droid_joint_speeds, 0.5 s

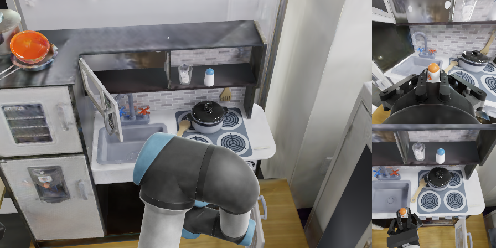R joints -202 -56 127 -226 -53 -16, 648 43 344, 89 29 -35, 30 -95 0, 29. Camera -264 58 1354, 71 -6 -70, -7 -100 1

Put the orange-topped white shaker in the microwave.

[0.27, -0.24, -0.41, 0.57, -0.25, 0.13, 1.00]
